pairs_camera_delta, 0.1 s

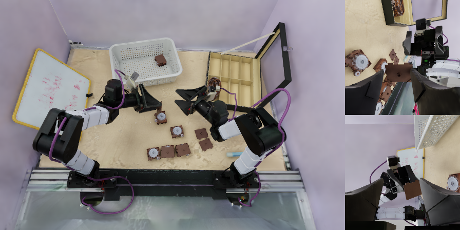R 28 -81 941, -69 -65 31, -4 46 89, 77. L -71 -45 947, 88 -16 44, 40 -24 -89, 56. Camera 975, 4 -46 -89

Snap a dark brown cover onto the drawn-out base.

R: rotation rx=+0.0 ry=+0.0 rz=+0.0 grip=+1 | L: position x=+14 y=-48 z=+0 rotation rx=-7.3 ry=+12.7 rz=-17.0 grip=-41
